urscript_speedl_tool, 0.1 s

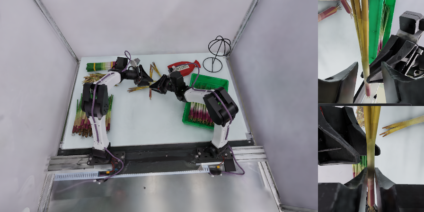R -49 836 558, -77 37 52, 43 90 0, 12. L -64 830 593, 89 41 20, 42 -91 -1, 42. Camera 963, -1 89 45, 100 1 0

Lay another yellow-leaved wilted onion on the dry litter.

speedl(in_tool([0.000, 0.000, 0.000, 0.00, 0.00, 0.00]), a=5) # right
rq_move(225) # right
speedl(in_tool([0.000, 0.000, 0.000, 0.00, 0.00, 0.00]), a=5) # left
rq_move(131) # left
